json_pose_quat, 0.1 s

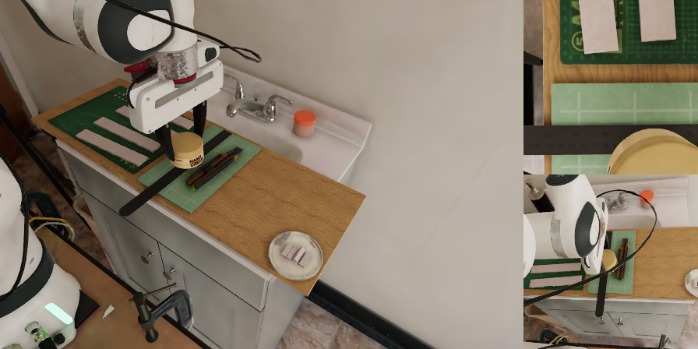R 347 -36 94, -1 0 -100, 100 -4 -1, 69. Camera -36 -420 533, 63 34 -70, 53 -85 7
{"arm": {"position": [0.347, -0.036, 0.094], "rotation": [0.002, -0.723, -0.691, 0.003], "gripper": 0.069}}

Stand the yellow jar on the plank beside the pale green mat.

{"arm": {"position": [0.350, -0.122, 0.096], "rotation": [-0.001, -0.715, -0.699, -0.002], "gripper": 0.055}}
